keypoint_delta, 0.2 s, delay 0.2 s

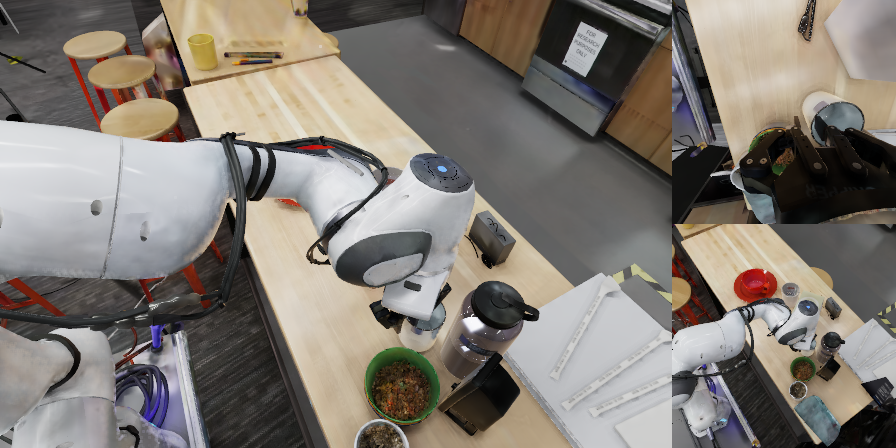R 118 612 318, 1 100 0, 92 0 39, 30. Camera 697, 0 75 66, 100 0 0

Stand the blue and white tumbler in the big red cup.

R505504502526499512471500489
